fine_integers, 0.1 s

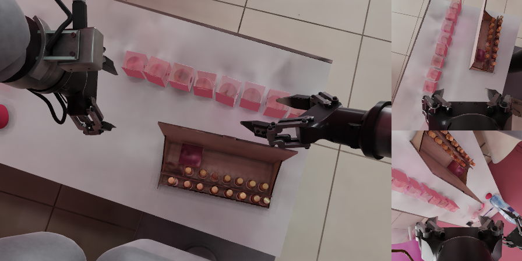R 330 -3 259, 10 74 -66, -73 51 45, 88. L 280 233 241, 13 -20 -97, -95 -31 -6, 88. Camera 146 36 850, 20 9 -98, 31 -95 -2
33025,-271,25917,-9646,23466,9882,8780,28026,23350,24091,24527,-17904,3423,8780

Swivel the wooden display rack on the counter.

32324,635,25210,-11741,23255,8757,8780,27959,21894,23510,24184,-18470,3163,8780
